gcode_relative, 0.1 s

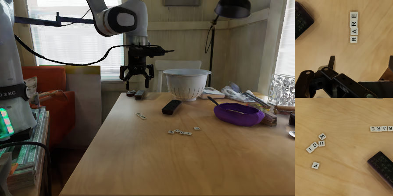R 451 70 116, -1 1 -100, -100 -2 1, 87. Camera 165 -665 291, 40 88 -26, 91 -42 -1

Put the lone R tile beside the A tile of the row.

M2
